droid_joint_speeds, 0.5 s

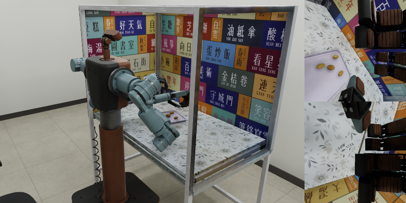R joints 121 -76 6 122 -60 -98 -128, 378 -267 226, 10 -20 -97, -88 44 -18, 4, tips -66 -82 97, -67 -95 101, -43 -100 95, -14 -81 61, 5 -92 52. L joints -86 -103 -64 97 -127 -20 -18, 463 49 248, 55 -2 -84, 81 -22 54, 39, tips -72 77 105, -76 124 112, -54 138 112, -12 83 62, 8 92 53. Camera -723 -1440 851, 56 76 -34, 81 -59 0

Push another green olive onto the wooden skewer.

[0.00, 0.02, 0.00, 0.01, 0.01, 0.01, 0.00, 0.99, 0.000, 0.000, 0.000, 0.000, 0.000, 0.000, 0.000, 0.000, 0.000, 0.000, 0.000, 0.000, 0.000, 0.000, 0.000, 0.00, 0.00, 0.00, -0.02, 0.01, 0.05, -0.02, 0.64, -0.001, -0.004, 0.003, -0.004, 0.011, 0.003, -0.004, 0.011, 0.002, 0.000, 0.000, 0.000, 0.000, 0.000, 0.000]
